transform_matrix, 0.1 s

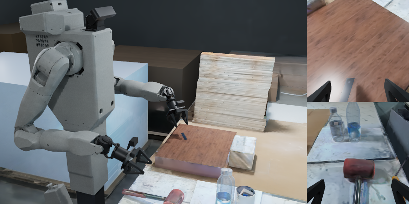R 448 -236 176, 94 2 -33, 2 -100 -2, 89. L 446 305 156, 59 -50 -64, -67 -74 -4, 71. Base. Camera 936 -1400 935, -34 88 -34, 93 36 0
right matrix: 0.332 0.019 0.943 0.448 -0.012 -1.000 0.024 -0.236 0.943 -0.019 -0.332 0.176; gripper: 0.089
left matrix: 0.450 -0.674 0.586 0.446 -0.451 -0.738 -0.503 0.305 0.771 -0.038 -0.636 0.156; gripper: 0.071
base: 0.000 0.000 0.000

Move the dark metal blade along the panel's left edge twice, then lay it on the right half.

left matrix: 0.453 -0.744 0.492 0.446 -0.528 -0.668 -0.524 0.312 0.718 -0.022 -0.695 0.154; gripper: 0.068
